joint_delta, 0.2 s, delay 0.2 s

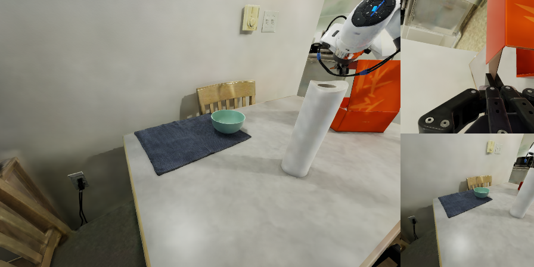R joints -29 14 19 -124 -100 133 21, 625 -249 267, 41 -79 -46, -47 25 -85, 3. Camera 257 599 373, 77 -39 -51, -47 -88 -2

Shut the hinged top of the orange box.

R483644501672638527282498
